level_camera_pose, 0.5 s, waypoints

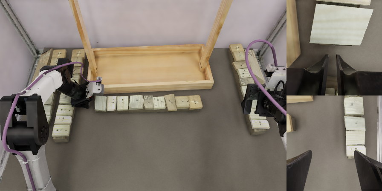R 390 683 366, 3 68 73, 100 0 -4, 80. L -246 844 452, 51 86 5, 10 0 -100, 16. Camera 875, -1 86 51, 100 1 0
R598671342503568573600500496080 L439711363551586505510500400016

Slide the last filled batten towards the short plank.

R578674347526582552589502454080 L456707364551585508509504400016
